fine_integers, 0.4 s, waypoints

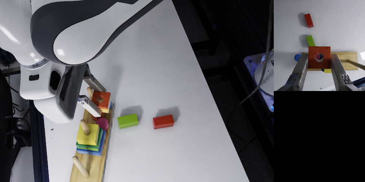R 590 55 222, -36 12 -92, 36 93 -1, 40. Camera 575 371 815, -12 -47 -87, -97 24 0
58984,5490,22237,-5014,-27081,-792,3990

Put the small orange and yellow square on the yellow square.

63265,7471,22989,-4708,-27006,-959,0
